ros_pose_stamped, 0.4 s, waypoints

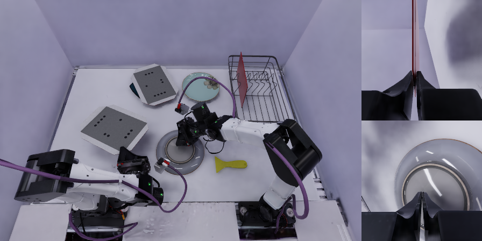R 251 27 64, 14 72 -67, 70 -56 -45, 0. L 172 217 149, 97 16 -16, -15 -9 -98, 3. Camera -129 14 855, 52 1 -85, 3 -100 1
right_pose: {position: {x: 0.2509, y: 0.0274, z: 0.0640}, orientation: {x: -0.857, y: -0.321, z: -0.211, w: 0.344}}
right_gripper: {position: 0.0000}
left_pose: {position: {x: 0.1720, y: 0.2173, z: 0.1490}, orientation: {x: -0.598, y: 0.473, z: -0.436, w: 0.479}}
left_gripper: {position: 0.0030}

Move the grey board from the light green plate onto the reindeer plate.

right_pose: {position: {x: 0.2454, y: 0.0293, z: 0.0300}, orientation: {x: -0.854, y: -0.325, z: -0.206, w: 0.351}}
left_pose: {position: {x: 0.1707, y: 0.2283, z: 0.1485}, orientation: {x: -0.587, y: 0.487, z: -0.411, w: 0.499}}
left_gripper: {position: 0.0000}
